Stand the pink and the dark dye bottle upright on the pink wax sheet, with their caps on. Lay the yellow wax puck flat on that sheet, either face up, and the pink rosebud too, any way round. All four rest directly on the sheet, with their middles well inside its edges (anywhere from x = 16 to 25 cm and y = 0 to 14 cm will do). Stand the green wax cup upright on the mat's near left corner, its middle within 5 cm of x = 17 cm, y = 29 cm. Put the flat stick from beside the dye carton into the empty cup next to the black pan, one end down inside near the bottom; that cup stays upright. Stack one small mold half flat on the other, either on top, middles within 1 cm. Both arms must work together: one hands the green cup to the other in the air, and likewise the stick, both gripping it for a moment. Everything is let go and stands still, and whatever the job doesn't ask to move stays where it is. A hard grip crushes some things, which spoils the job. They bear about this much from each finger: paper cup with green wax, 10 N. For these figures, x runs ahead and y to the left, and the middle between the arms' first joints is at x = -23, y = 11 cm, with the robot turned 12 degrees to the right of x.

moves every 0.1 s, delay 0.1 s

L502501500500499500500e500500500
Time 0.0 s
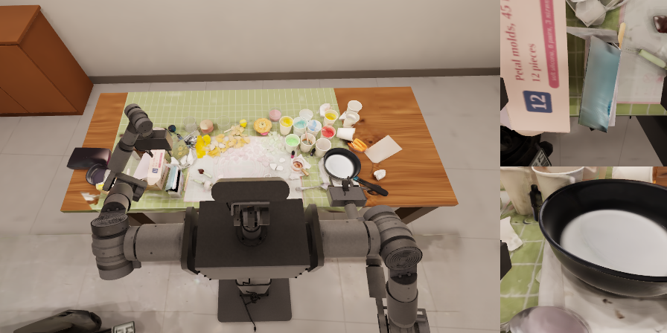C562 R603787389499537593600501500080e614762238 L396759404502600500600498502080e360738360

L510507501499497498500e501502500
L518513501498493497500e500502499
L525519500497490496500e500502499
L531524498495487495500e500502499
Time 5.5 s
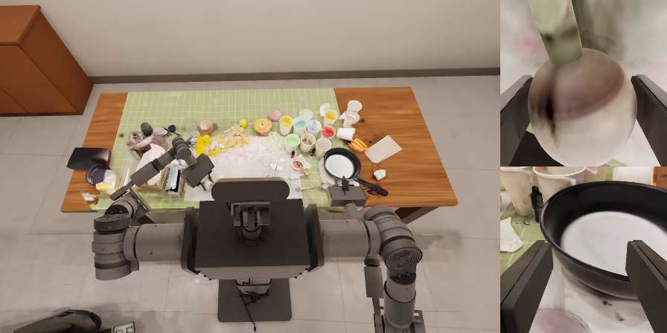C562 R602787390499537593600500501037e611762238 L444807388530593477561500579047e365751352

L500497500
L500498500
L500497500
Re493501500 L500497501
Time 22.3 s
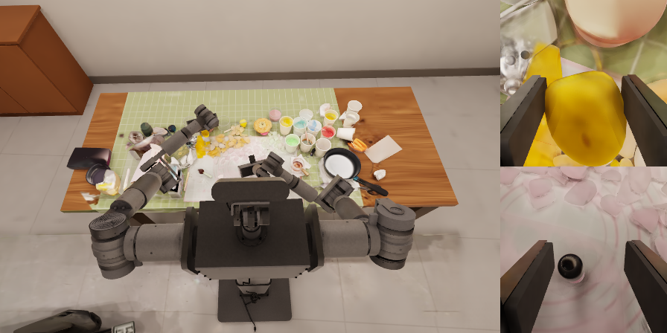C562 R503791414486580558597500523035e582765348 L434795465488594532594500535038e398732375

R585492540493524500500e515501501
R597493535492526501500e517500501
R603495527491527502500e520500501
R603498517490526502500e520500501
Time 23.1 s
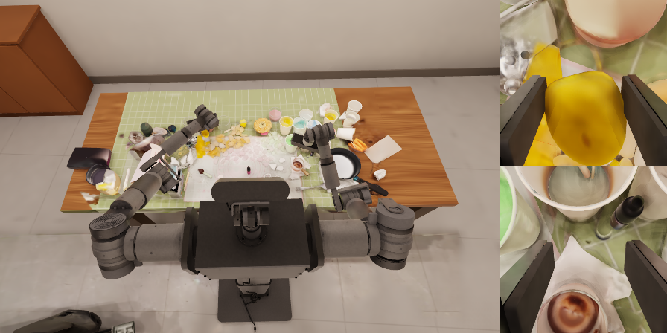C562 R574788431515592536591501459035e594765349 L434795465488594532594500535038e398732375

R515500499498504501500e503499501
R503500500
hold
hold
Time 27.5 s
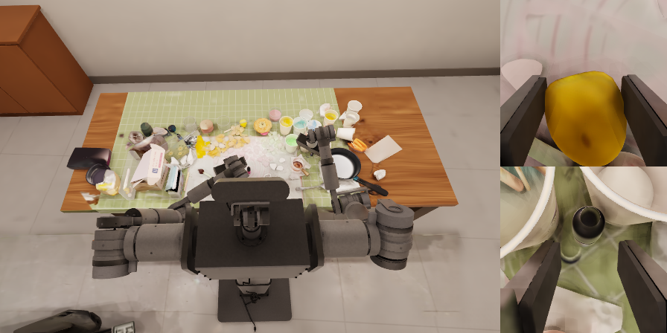C562 R579799433523592532582500443028e592767346 L469803406487594532592499539037e421767341

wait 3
R501505502 L500503500
R503511504 L500506501
R503513504 L499507500
R503513503 L500508500
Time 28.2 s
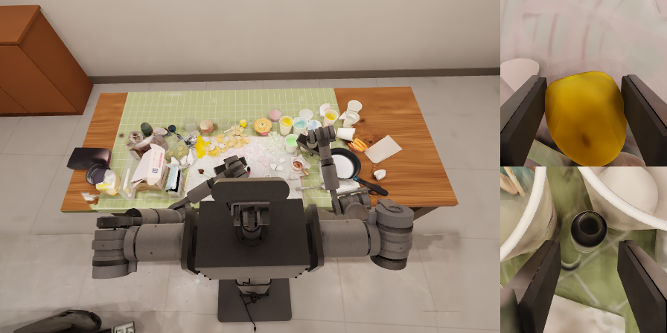C562 R580802435523592533582500443028e592767345 L469804406488594532592499539037e420767341

R503513503 L500510500
R502509502 L499507499
R502507502 L499507499
R502507502 L500510500
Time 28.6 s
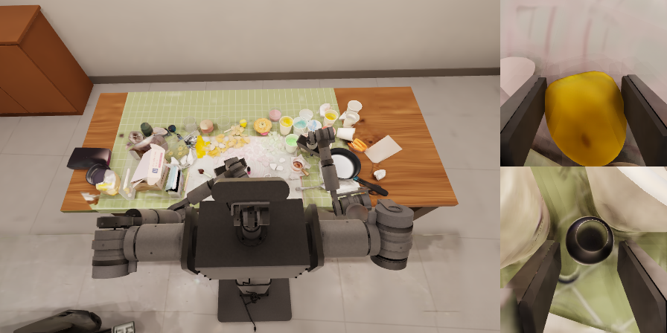C562 R580806436523592533582500443028e593768345 L469807406488594532592499539037e420768340

R502506501 L500508500
R501504501 L499505499
R501502501499500501485 L499502500500499501516
R500501500499500500485 L499501500500499501516
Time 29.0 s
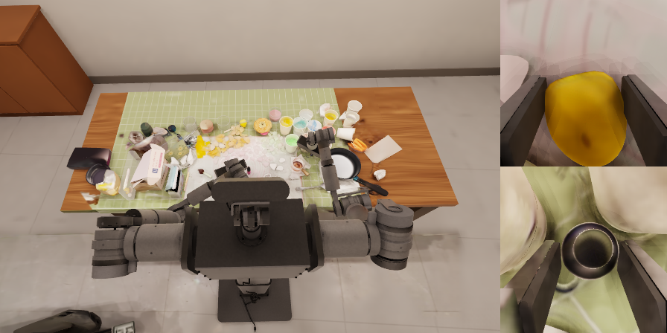C562 R581808436522592532582500443020e593768344 L469810406487594532592499540046e419768339

R500500500500501500494 L501500500500500500506
R500499500500500500495
R500500500500500500495
R500500501500500500505
R499497499 L500494499
R499495498 L500488499
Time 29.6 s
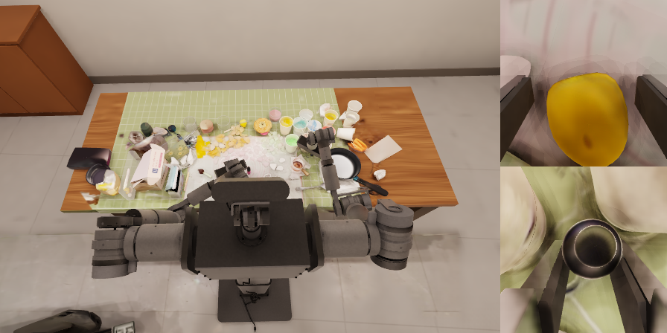C562 R581808436522592531582500443019e593768345 L469810406486594532592500540053e420768339

R499495498 L500486500
R498494499 L501485500
R498494499 L501485500
R498494499 L501485500
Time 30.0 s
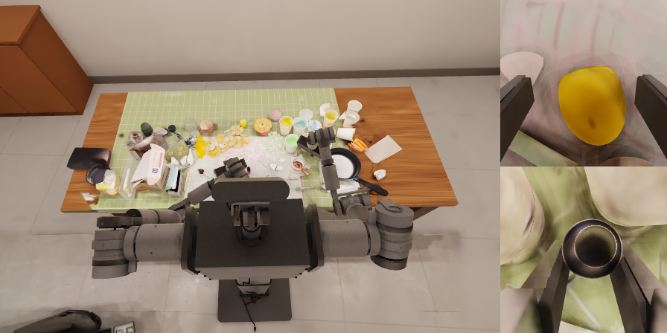C562 R581806435522592531582499442019e593767345 L469805405486594531591500540053e421767340

R499496499 L501489501
R498494498 L501490501
R498491497 L501487500
R497489497 L501485500
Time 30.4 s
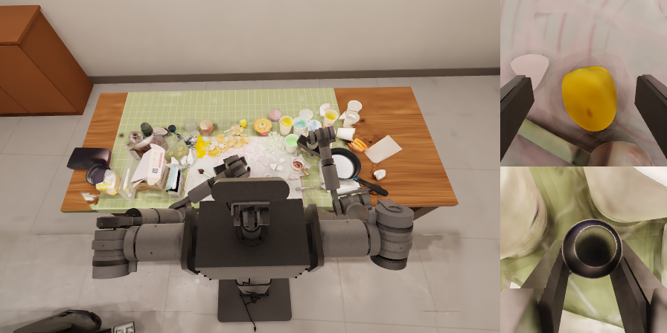C562 R580804434522592531582499443019e593767345 L469800405486594531592501540053e422766342

R497489497 L501485500
R497489497 L501485500
R497489497 L501485500e500493510
R498492499 L501489500e498494510
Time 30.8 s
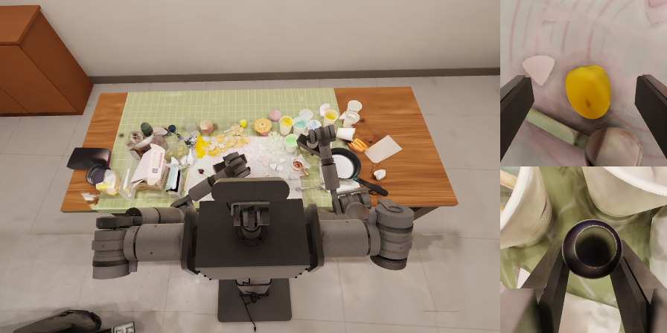C562 R579799432522592531582499443019e592767346 L470794404486594531592500540053e424764344

R498492499 L500493502501500500467
R498492498 L500497501500500500467
R498492499 L500498500500500500485
R498493499 L500498501
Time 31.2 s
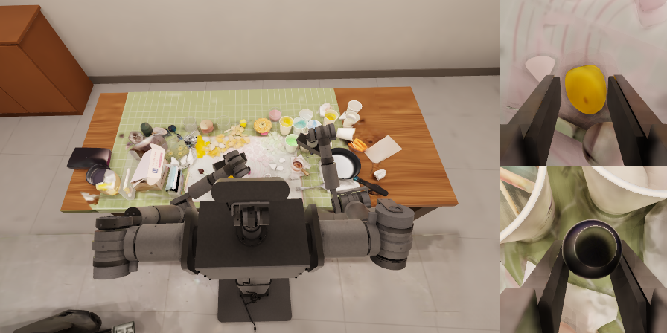C562 R578796432522592531582499443019e592766347 L470792405486594531592500540022e423763346

R498493499
R499494499 L500499500
R499495499 L500498500
R499495499 Le496497505
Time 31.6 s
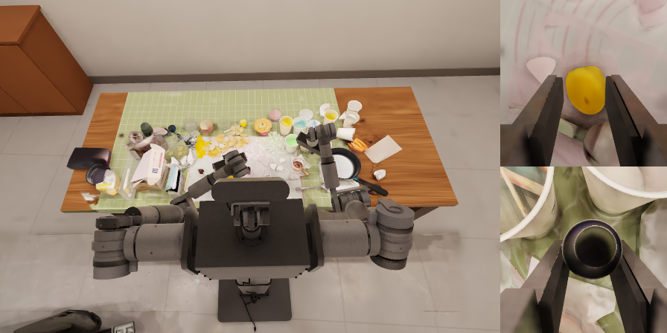C562 R578794431522592531582499443019e592765348 L469792405486594531592500540021e423763346

R498495499 Le495497505
R498496500 L499499501
R499497500
R500497499 L500499500
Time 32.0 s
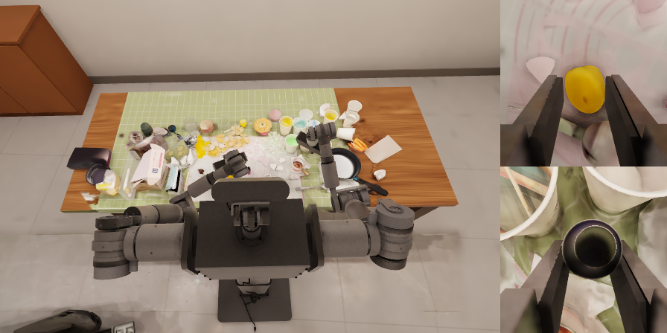C562 R577792431522592531582499443019e591765348 L470791405486594531592500540021e423762347

R499497499
R499497500
R499497500 L500499500
R499497500
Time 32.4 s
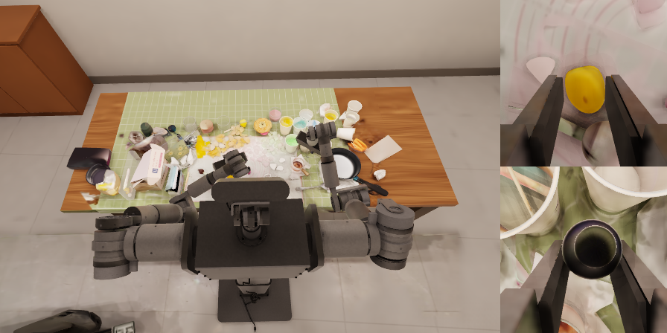C562 R577791430522592531582499443019e591765349 L470791405486594531592500540021e423762347

R500497500
R500498500 L500499500
R499498499
R499497499
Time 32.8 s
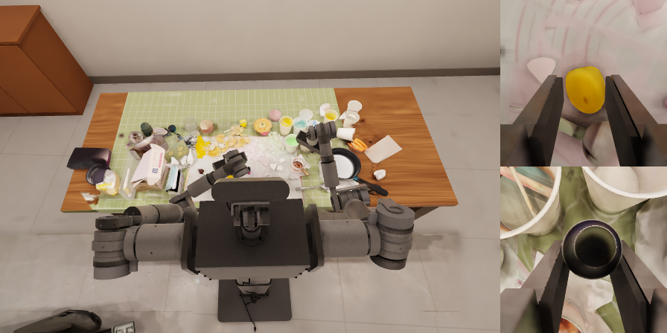C562 R577790430522592531582499443019e591765349 L470791405486594531592500540021e423762347

R499497500
R500498500 L500499500
R499498500
hold
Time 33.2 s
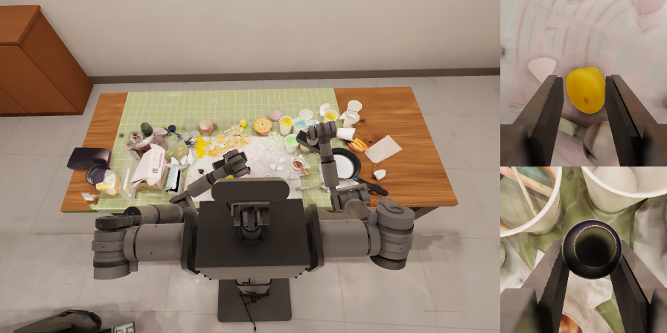C562 R577789430522592531582499443019e591764349 L469791405486594531592500540021e422762348

Le497498503
Le497498503
hold
hold
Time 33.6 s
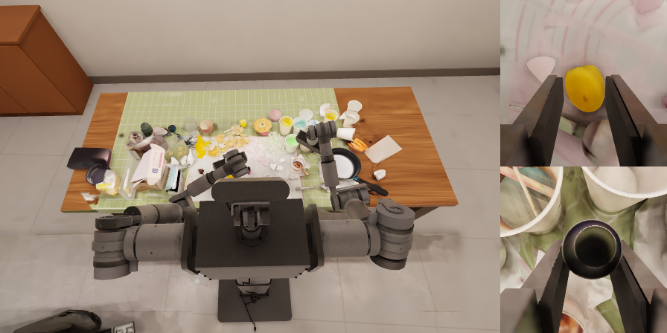C562 R577789430522592531582500443019e591764349 L470791405486594531592500540021e422762348

hold
L499501499e499502498
L496504498502500501500e498507492
L492507496505499501500e497513483
L489511493506499502500e497519474
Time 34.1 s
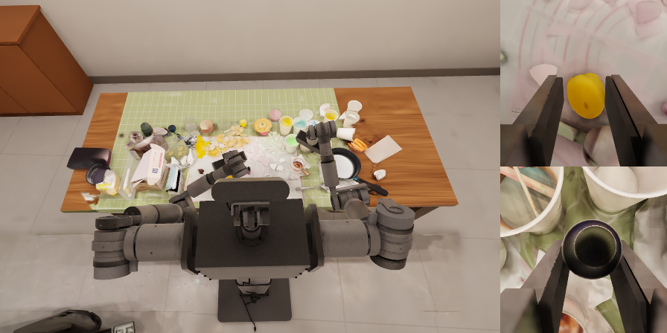C562 R577789430522592531582500443019e591764349 L467790405485592536591499541021e422764345

L486512489507498503500e497522468
L484512486508498503500e496523463
L482511483508498503500e495522460
L481509481507498504500e496520459
